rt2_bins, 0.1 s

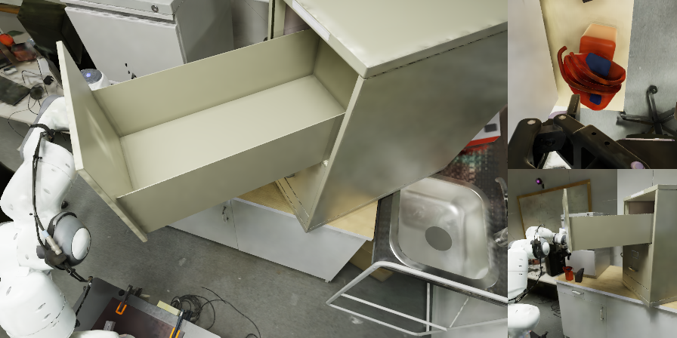R 659 326 220, 12 20 -97, -99 -4 -13, 90. Camera 168 -448 1099, 51 22 -83, 39 -92 -1

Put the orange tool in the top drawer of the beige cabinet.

0 131 128 125 130 129 129 0
